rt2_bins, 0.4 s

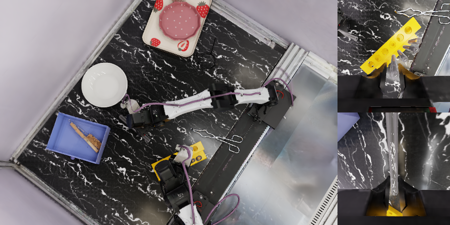R 381 142 24, 36 29 -89, -10 -93 -35, 17. L 155 170 159, 20 -59 -78, -95 -33 1, 28. Camera 162 221 1494, 11 -15 -98, -82 -58 0

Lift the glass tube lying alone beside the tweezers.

0 123 119 169 125 106 128 247 132 153 164 103 139 129 146
